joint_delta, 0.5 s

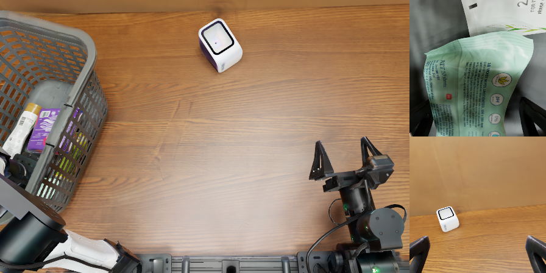R joints 4 0 1 -1 -3 10, 242 -226 213, 99 12 3, 12 -98 -16, 101. L joints 50 104 64 -45 -4 -18, 207 510 42, 1 11 -99, 92 -38 -3, 85. Camera 19 47 907, 34 2 -94, -1 -100 -3

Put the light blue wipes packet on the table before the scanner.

L512495491504520518491
